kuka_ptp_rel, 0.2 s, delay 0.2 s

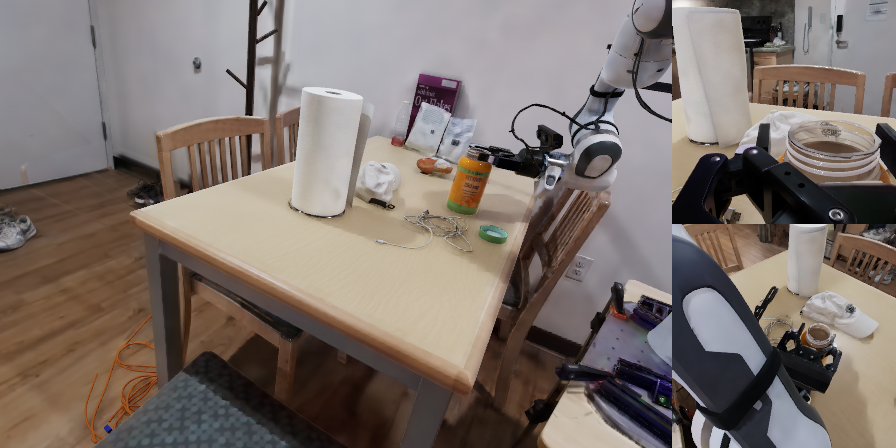R joints -16 36 -32 -125 110 78 28, 567 -222 174, 83 56 2, 56 -83 0, 78. Camera 137 826 408, 58 -69 -43, -71 -69 14

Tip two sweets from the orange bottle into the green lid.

PTP_REL {A1 -0.09, A2 0.08, A3 0.02, A4 0.16, A5 -0.22, A6 -0.08, A7 0.07}
GRIP(77.8)
